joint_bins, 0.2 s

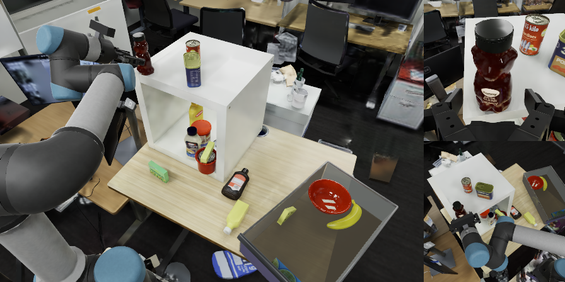R joints -149 -89 97 -147 -127 28, 530 306 485, 82 -20 -54, -23 -97 1, 76. Camera -135 -339 975, 62 32 -71, 46 -89 0

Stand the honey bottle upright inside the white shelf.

127 130 127 126 129 127 227
